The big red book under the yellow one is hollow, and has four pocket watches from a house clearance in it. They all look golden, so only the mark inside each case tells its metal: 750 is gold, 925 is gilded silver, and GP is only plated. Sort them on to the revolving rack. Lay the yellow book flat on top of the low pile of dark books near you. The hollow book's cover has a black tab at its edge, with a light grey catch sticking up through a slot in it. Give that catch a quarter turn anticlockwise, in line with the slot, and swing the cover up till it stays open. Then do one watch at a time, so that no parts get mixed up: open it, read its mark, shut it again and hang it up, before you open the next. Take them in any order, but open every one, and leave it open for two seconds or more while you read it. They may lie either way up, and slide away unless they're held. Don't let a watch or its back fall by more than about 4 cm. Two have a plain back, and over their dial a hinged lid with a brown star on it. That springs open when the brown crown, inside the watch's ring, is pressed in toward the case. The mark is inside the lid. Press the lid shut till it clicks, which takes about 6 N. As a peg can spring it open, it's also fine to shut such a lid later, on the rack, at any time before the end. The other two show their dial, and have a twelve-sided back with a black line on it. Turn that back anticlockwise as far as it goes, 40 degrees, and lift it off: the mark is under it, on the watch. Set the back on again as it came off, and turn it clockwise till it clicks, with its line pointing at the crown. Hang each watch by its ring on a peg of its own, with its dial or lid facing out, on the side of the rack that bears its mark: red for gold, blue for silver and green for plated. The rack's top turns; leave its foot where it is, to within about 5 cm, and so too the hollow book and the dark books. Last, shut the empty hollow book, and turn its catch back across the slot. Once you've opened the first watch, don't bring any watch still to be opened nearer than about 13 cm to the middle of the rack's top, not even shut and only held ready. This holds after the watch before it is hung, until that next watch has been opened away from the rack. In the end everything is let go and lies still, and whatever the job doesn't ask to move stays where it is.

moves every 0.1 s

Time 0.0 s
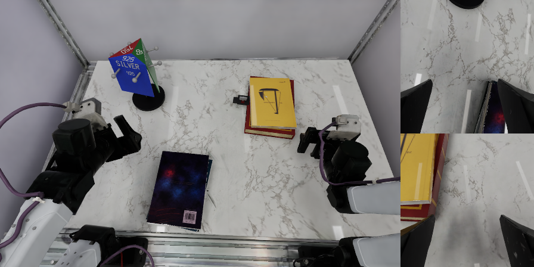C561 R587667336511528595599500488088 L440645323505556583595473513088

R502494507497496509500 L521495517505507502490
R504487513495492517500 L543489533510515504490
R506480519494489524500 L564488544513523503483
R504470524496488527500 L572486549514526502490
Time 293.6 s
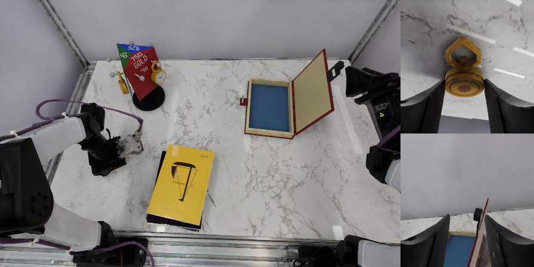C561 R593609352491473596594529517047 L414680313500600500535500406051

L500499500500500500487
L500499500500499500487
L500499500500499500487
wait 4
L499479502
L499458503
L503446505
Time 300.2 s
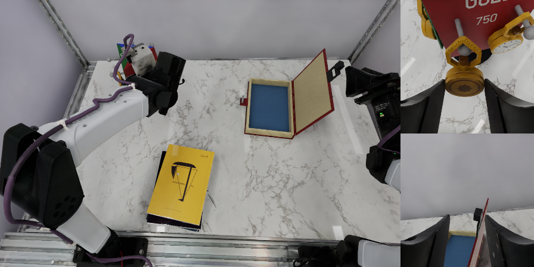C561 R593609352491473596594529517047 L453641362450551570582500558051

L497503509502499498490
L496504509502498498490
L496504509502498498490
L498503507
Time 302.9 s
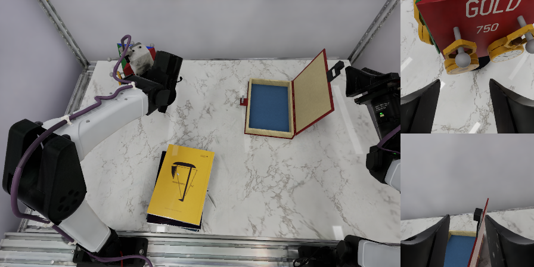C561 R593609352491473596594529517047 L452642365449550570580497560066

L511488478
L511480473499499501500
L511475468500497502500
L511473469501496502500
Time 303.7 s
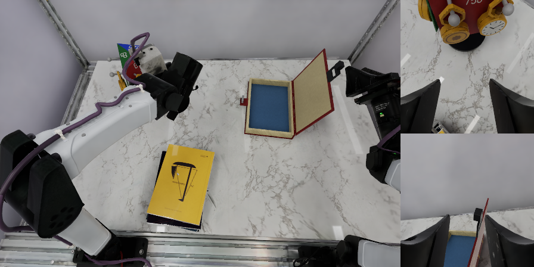C561 R593609352491473596594529517047 L462636355452552571581496558066

L492491491501497503500
L493490493502497503500
L493490493502497503500
L494490494502498502500
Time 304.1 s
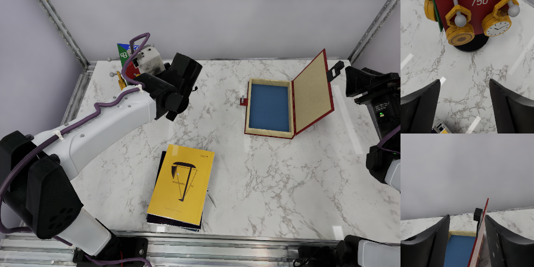C561 R593609352491473596594529517047 L461635354450551570580497559066

L497492495
L499496497
hold
L501504500
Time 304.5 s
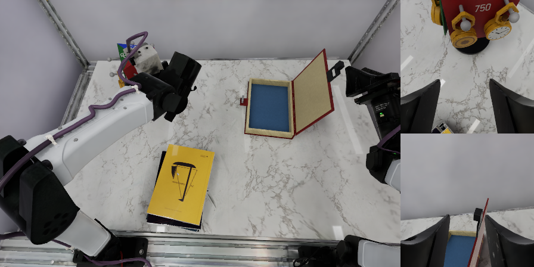C561 R593609352491473596594529517047 L460632353449549571580496560066

L501505500
L501505501
L501504501
L501504500
L501504501
L501504500
L501504500
L501504500
L501504500
L501504501
L501504500
L501504500
L501504500
L501503500
L501502500
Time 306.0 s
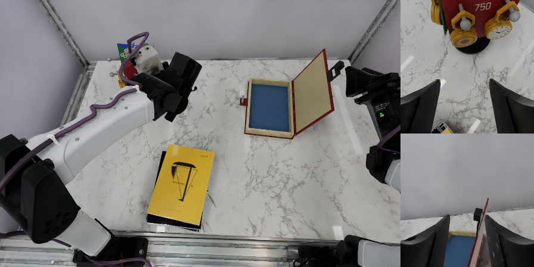C561 R593609352491473596594529517047 L460633353449549570580497560066

hold
hold
hold
R497497508503500500495 L497504493499513502489
R493494517507499499495 L494508486498525504489
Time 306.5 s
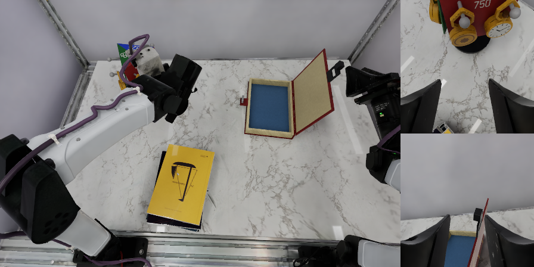C561 R593609352491473596594529517046 L460634353449549571581498559063

R493501524507499499493 L494504481501534504480
R495505528507500499500 L498484487508538501488
R499501526507501499495 L503469497515536498480
R501496524507502499500 L505468500517534499488
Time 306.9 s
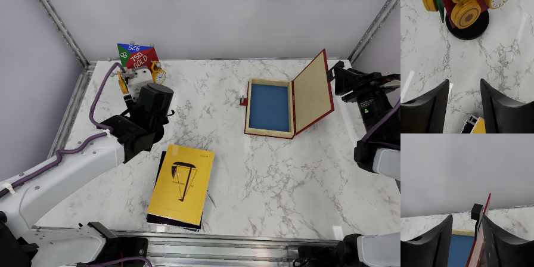C561 R591617360489474596593530519038 L456639342474550583596503528037

R502490523507502499500 L507474504513525499491
R502489523506502499500 L508479508510517499500
R502493523504502499500 L508482510507510499500
R502499522502502499500 L505487508506505499500
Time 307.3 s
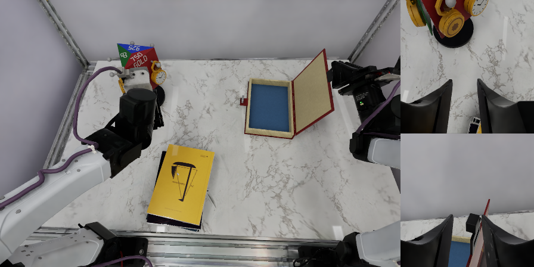C561 R592618367489473596593530520038 L458636342488544589599502512032

R496500516500503497489 L501490505504503499500
R491500510498503494489 L499491504504502499500
R485497506497503491491 L499492503503501499500
R482498505496503489500 L499493502503500499500
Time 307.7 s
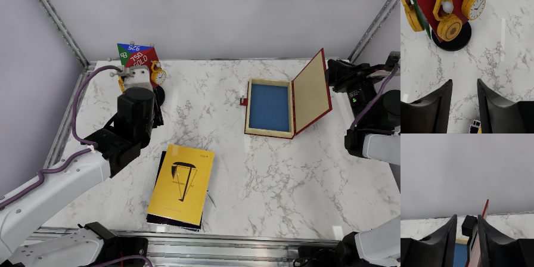C561 R589619369489473596594527519027 L458635343490543590599502510032

R482498503496503487500 L500494501
R484498502498503486500 L500496500
R491499502498503489500
R497500502498503493500
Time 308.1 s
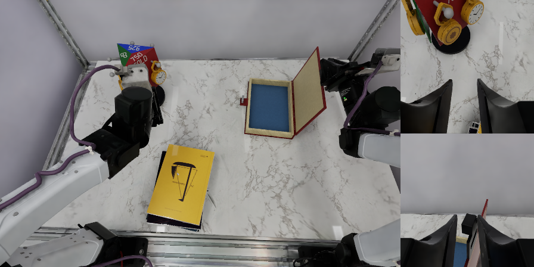C561 R584618370487476596597516518027 L458633344491540591599500510032

R500500502498502496500 L499502499
R500499502498502498500
R499498502
R499496501
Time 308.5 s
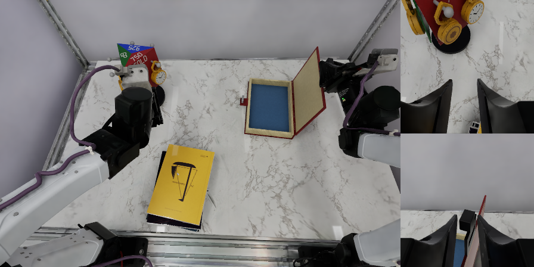C561 R584621370487479597598515516027 L458634344490541591599500510032

R499492501
R501489500
R501488500503501500500
R501490500
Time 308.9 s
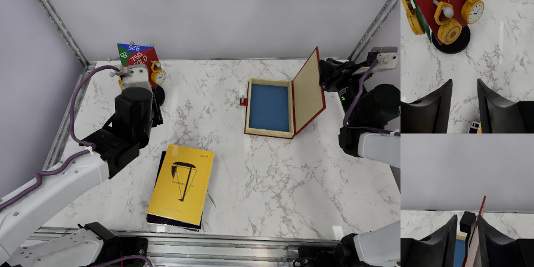C561 R584619370488479597598514515027 L458634344490541591599500510032

R500495500
hold
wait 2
R494501501499500496500
R488501503497500493500
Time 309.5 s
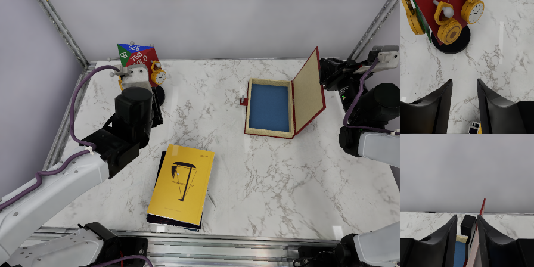C561 R583618370488478597598513515027 L458634344490541591599500510032

R478500504496501487500
R472500505495501482500
R466503506494502478500
R464508507494503475500
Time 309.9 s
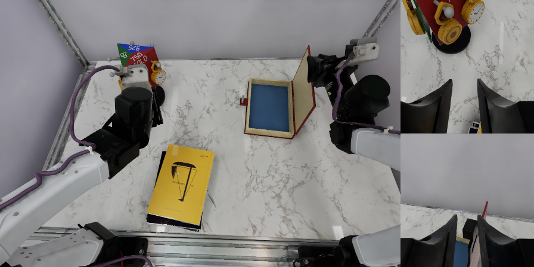C561 R572616372483482597599498517027 L458634344490541591599500510032

R463514508493504472500
R463520508492504471500
R478519507493504477500
R479525508493505477500
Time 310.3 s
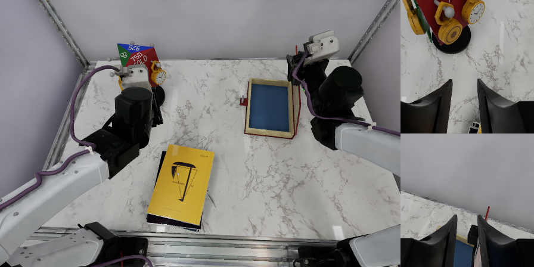C561 R559615373479488597595476518027 L458634344490541591599501511032

R478533509493505475500
R482533509493504480500
R475537509492502477509
R477537510492503475509
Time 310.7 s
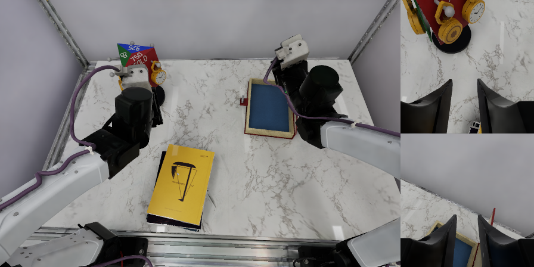C561 R551619375479495598589458517031 L458634344490541591599501511032

R474540511492503472517
R470545511492503470510
R471549509492503468517
R475549510492503468510
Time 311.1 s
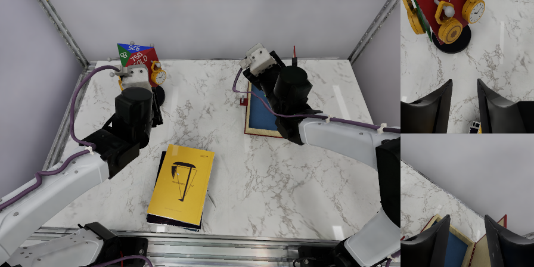C561 R540628377479504598576437519050 L458634344490541591599501511032

R478549509493503468517
R480548509493503469510
R482550508494503469516
R483552507493503469510
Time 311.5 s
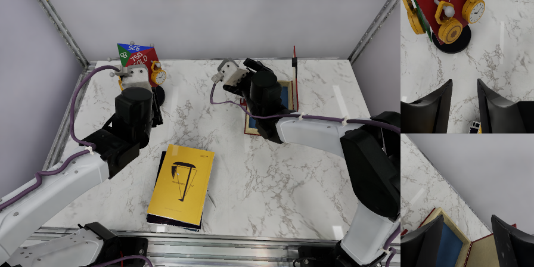C561 R532638379482513598556420521067 L458634344490541591599501511032

R486553506494503470515
R488553505494503471509
R492550505494502473513
R493548504494502475508
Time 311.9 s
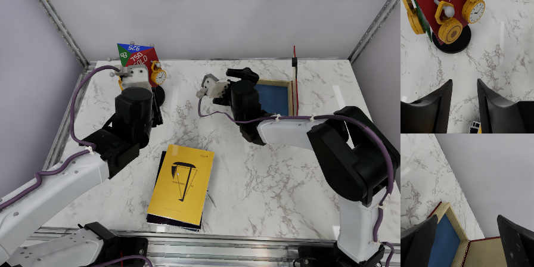C561 R526650381487521597534409524083 L458634344490541591599501511032

R495544503495502478508
R497540502496502481500
R499534501496501485500
R500530500497501488500
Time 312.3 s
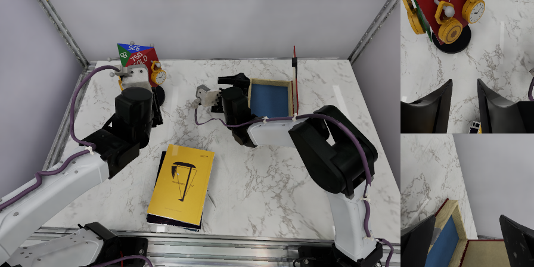C561 R524657381491525596518405526087 L458634344490541591599501511032

R500526501497501490500
R500524501498501491500
R499525501498501492500
R500526500497501492500
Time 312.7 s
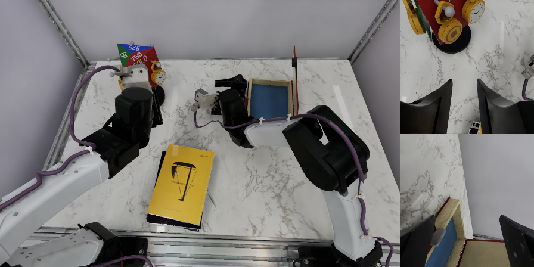C561 R524660382494526596511404527087 L458634344490541591599501511032

R500526500497501493500
R500522500498500495500
R500521499498500495500
R501522498497500495500
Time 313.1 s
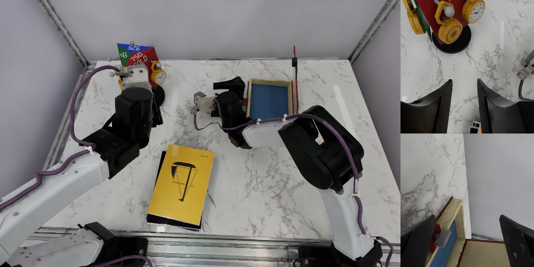C561 R523663382495527596507404528087 L458634344490541591599501511032

R501520498498500496500
R501519499498500498500
R501518499
R501517499
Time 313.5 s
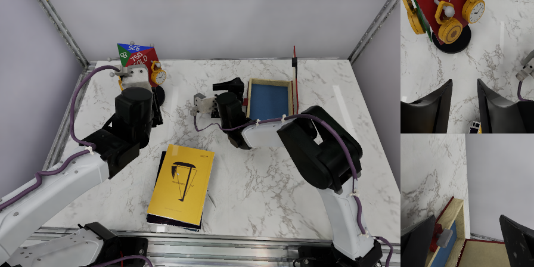C561 R523663381495528596505404528087 L458634344490541591599501511032

R501517499
R501517499
R501515499
R501510499
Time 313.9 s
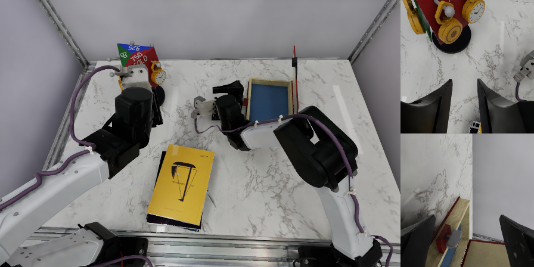C561 R523667381495529595504405530087 L458634344490541591599501511032

R501502500
R500498500
R500498500
hold
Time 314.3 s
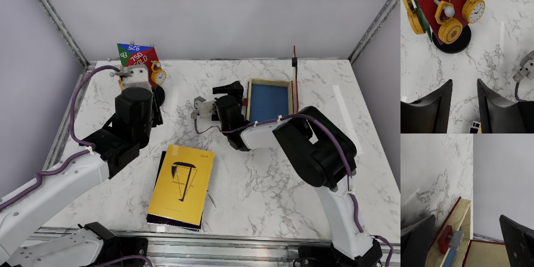C561 R523668381495529595504405529087 L458634344490541591599501511032

hold
hold
R503482486497501510494
R505465472495501519494
R508448465496502528488
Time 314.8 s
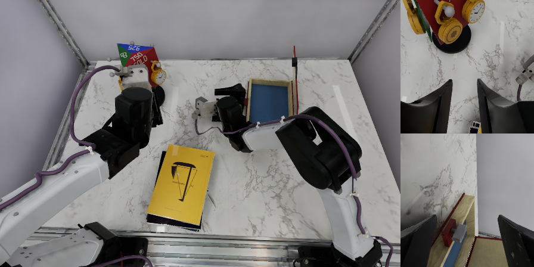C561 R525666377495532595512406532081 L458634344490541591599501511032

R507429466500502533492
R513427472502504536488
R524441473499506535493
R531459471496505533488
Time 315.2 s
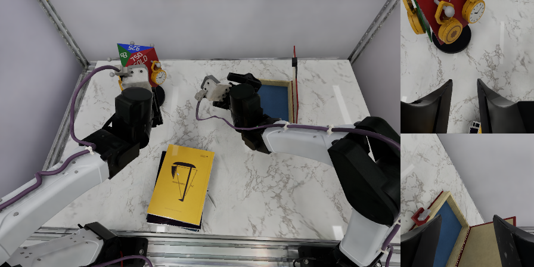C561 R528641370490522597545414524068 L458634344490541591599501511032

R533467471495504532492
R538470473496502534487
R540470475497500535492
R540474479500498536488
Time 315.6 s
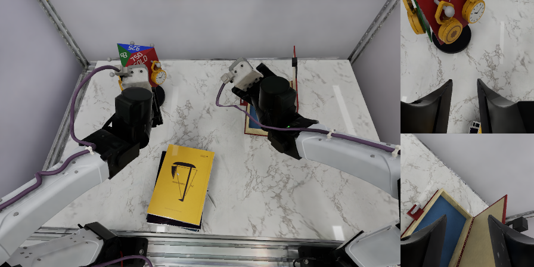C561 R540628363489517598572433519055 L458634344490541591599501511032

R538478483502497536493
R535487487502495534490
R532491490503494532494
R531490494505495528490
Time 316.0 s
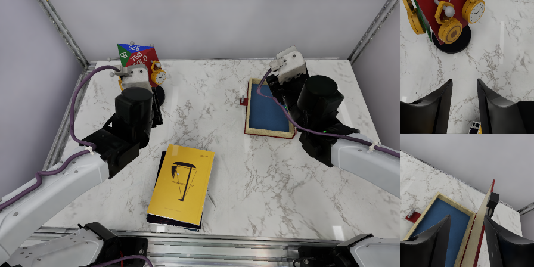C561 R554623361488510599589458515044 L458634344490541591599501511032

R531487497507497526494
R517488497506496518500
R505491496504496512500
R496494495503495506500
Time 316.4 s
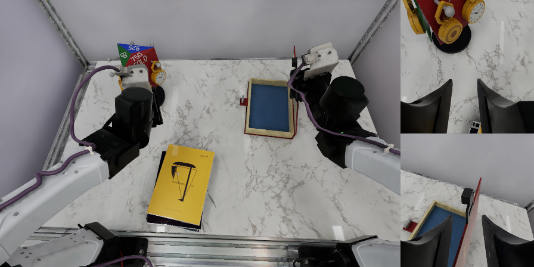C561 R562621362489503599596473512039 L458634344490541591599501511032

R494497494502495503500
R496498494501496501500
R497500493500496501500
R498500494
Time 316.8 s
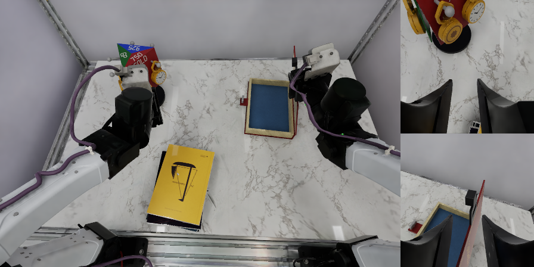C561 R561620361486501599596475514039 L458634344490541591599501511032

R499500496
hold
R501504500
R501504500
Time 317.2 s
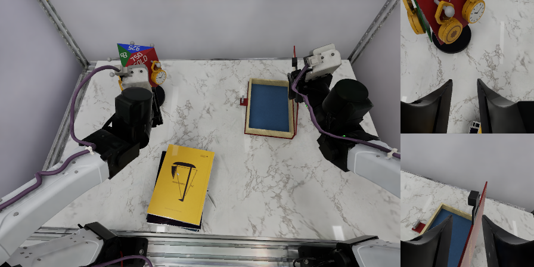C561 R560619360484501599596476516039 L458634344490541591599501511032

R501503501
R501503501
R501503501
R501503501
R500503500
R501503500
R500502500
R501503501
R500502500
R501502501
R500502500
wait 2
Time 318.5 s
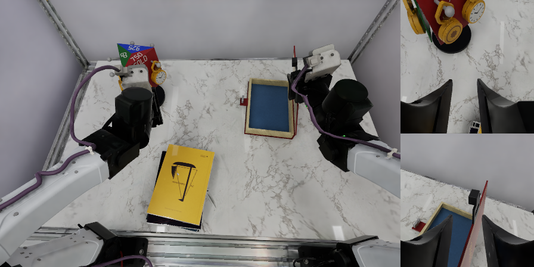C561 R560620360484501599596475516039 L458634344490541591599501511032

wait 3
R500495512503500500500
R501490524505500500500
R502492531505499500500
R504487534507500500500
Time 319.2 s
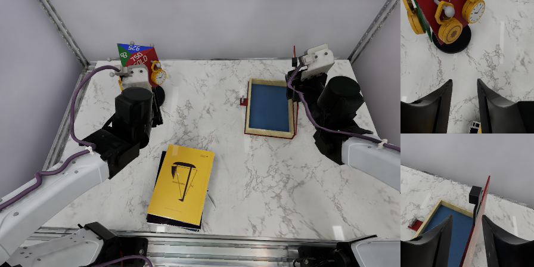C561 R561624363484505599595475517039 L458634344490541591599501511032

R504480529508499500500
R501477526509499500500
R501477525508499500500
R501477525508499500500
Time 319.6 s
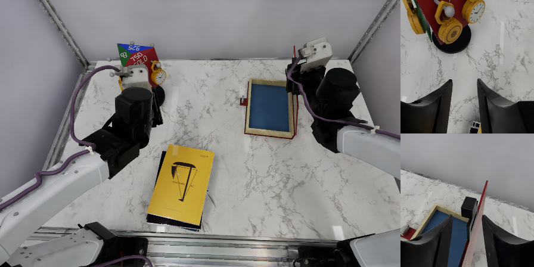C561 R562626371485505599596475516039 L458634344490541591599501511032

R495485518505500496487
R488492511503501493487
R482494506502501489490
R479495506502501487500
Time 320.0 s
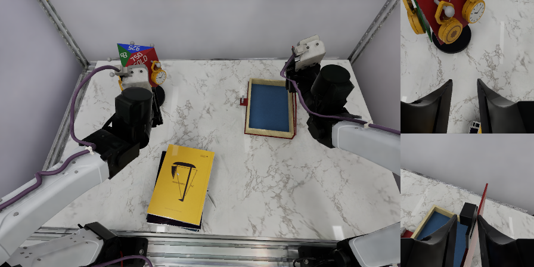C561 R560627373484506599594471517027 L458634344490541591599501511032

R477496508501501484500
R478498509501503482500
R477502510501503479500
R474504509501503478500
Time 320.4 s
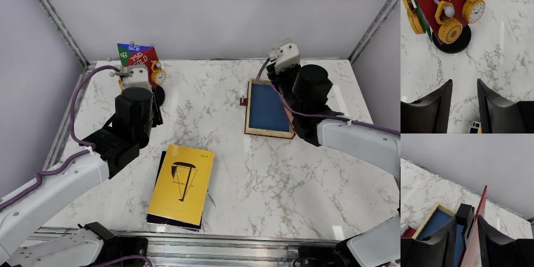C561 R551630374484510598588456519027 L458634344490541591599501511032

R473508509500503476500
R474509509500504475500
R474510509501504475500
R476511509502503475500
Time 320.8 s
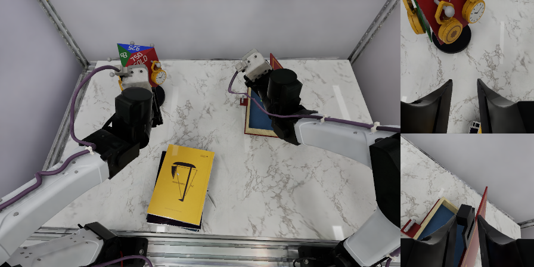C561 R541637376486517598576438521027 L458634344490541591599501511032

R476509510504502477500
R476506511507501478500
R478505511507501479507
R479504512507500479507
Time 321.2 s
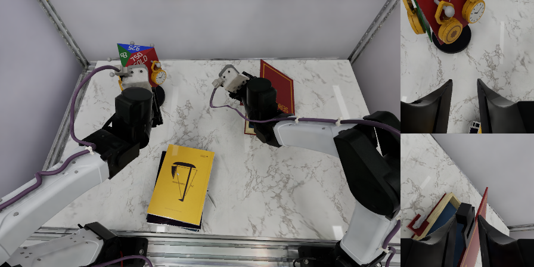C561 R534647376488522597559423525030 L458634344490541591599501511032

R481502512507499479519
R481500512506499479514
R482501511505499479523
R482502511505498480514
